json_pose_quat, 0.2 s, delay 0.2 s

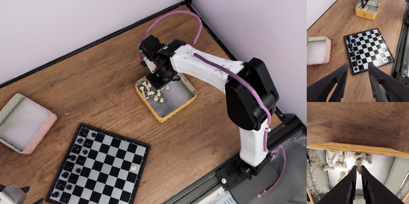R 428 -214 40, 15 2 -99, 18 -98 0, 10. L 258 272 204, 27 -61 -75, -91 -42 1, 43. Camera 152 -9 750, 29 -19 -94, -52 -86 2
{"right": {"position": [0.428, -0.214, 0.040], "rotation": [0.004, -0.993, -0.088, -0.074], "gripper": 0.010}, "left": {"position": [0.258, 0.272, 0.204], "rotation": [0.197, 0.790, -0.500, 0.297], "gripper": 0.043}}

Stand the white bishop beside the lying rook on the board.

{"right": {"position": [0.397, -0.181, 0.116], "rotation": [0.008, -0.992, -0.103, -0.079], "gripper": 0.000}, "left": {"rotation": [0.198, 0.790, -0.500, 0.296]}}
